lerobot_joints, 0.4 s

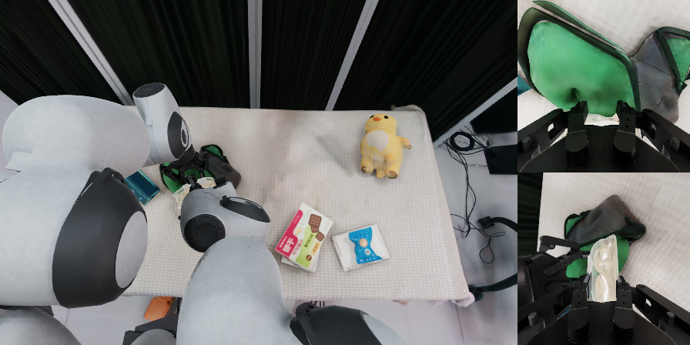R joints 81 33 -37 -133 -28 194 98, 426 198 74, 47 27 -84, -73 -42 -55, 32. L joints -9 27 9 -125 -19 136 -60, 486 231 24, -26 -15 -96, 50 -87 0, 40. Camera 193 16 851, 37 2 -93, 8 -100 1
{"right_j1.pos": 80.8, "right_j2.pos": 33.5, "right_j3.pos": -37.1, "right_j4.pos": -133.4, "right_j5.pos": -27.5, "right_j6.pos": 194.0, "right_j7.pos": 97.9, "right_grip.pos": 37, "left_j1.pos": -8.9, "left_j2.pos": 27.2, "left_j3.pos": 9.0, "left_j4.pos": -125.2, "left_j5.pos": -18.6, "left_j6.pos": 135.5, "left_j7.pos": -59.7, "left_grip.pos": 47}

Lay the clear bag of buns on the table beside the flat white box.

{"right_j1.pos": 76.0, "right_j2.pos": 21.4, "right_j3.pos": -34.1, "right_j4.pos": -136.2, "right_j5.pos": -30.0, "right_j6.pos": 185.3, "right_j7.pos": 93.0, "right_grip.pos": 0, "left_j1.pos": -9.7, "left_j2.pos": 21.0, "left_j3.pos": 11.5, "left_j4.pos": -126.0, "left_j5.pos": -15.5, "left_j6.pos": 131.0, "left_j7.pos": -61.4, "left_grip.pos": 52}
